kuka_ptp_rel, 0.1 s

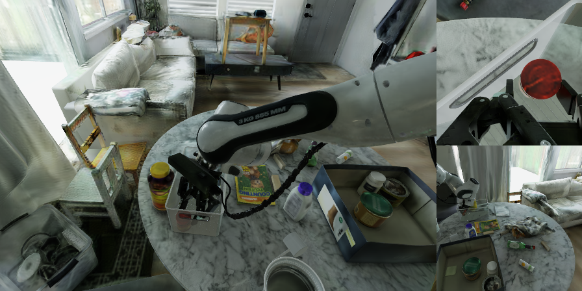R joints 7 50 12 -79 27 129 77, 681 303 49, -10 50 -86, 99 16 -3, 54. Camera 366 465 595, 61 -49 -63, -60 -80 5

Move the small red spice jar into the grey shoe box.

PTP_REL {A1 0.00, A2 -0.05, A3 -0.02, A4 -0.05, A5 -0.05, A6 -0.01, A7 0.08}
GRIP(49.7)
